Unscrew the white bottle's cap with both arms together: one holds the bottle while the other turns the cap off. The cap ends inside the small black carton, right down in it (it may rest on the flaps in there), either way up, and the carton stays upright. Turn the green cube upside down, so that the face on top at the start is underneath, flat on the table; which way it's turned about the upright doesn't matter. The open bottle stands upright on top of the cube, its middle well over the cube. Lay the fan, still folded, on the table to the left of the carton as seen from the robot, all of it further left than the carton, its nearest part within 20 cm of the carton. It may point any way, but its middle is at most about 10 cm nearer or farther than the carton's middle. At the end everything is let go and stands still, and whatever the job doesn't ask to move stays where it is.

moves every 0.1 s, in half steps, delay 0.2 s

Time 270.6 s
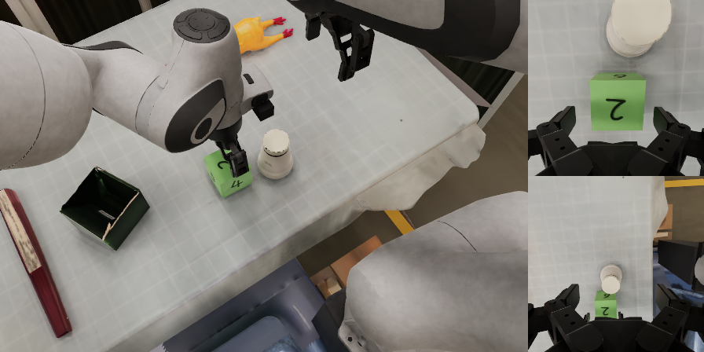C564 R520630364500600497547497412085e561541255 L476682349501600498550498413085e432550267

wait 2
L502528497
L503556495
L506574494
L510582495
L511570497499498494500
L508552503501498494500
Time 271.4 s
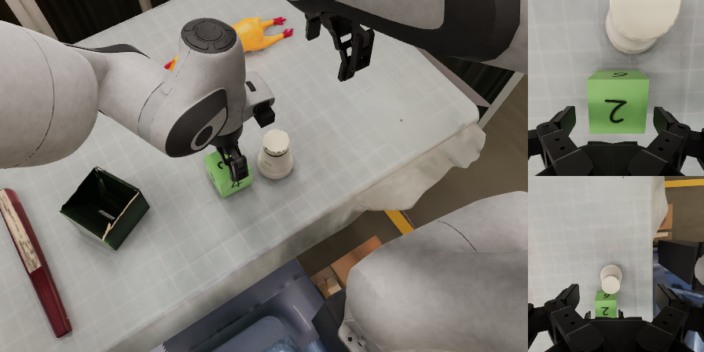C564 R520630364500600497547497412085e561541255 L476688348498600498550499413085e432552269

L506528509
L507512511
L505502510
L506500509
R477514502500490512500 L505502508
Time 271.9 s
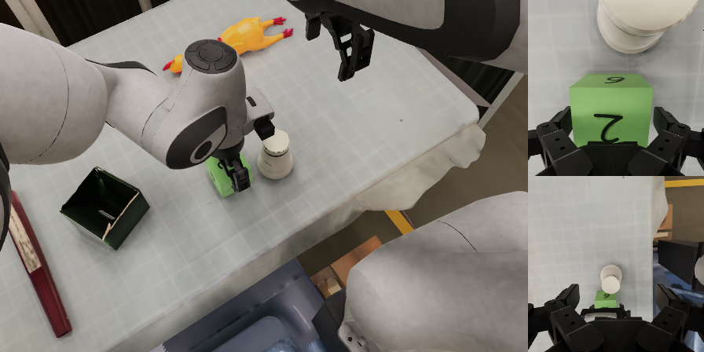C564 R520630364500600497547497412085e561541255 L476695347499600497551498414085e432555274

R455526505501480524500 L506502506
R436538505500470538500 L504504505502500497460
R429548505502466546500 L502504501501500498460
R435550507501466548500 L498476499495500492460
R439548507501468548500 L494446499491500485460
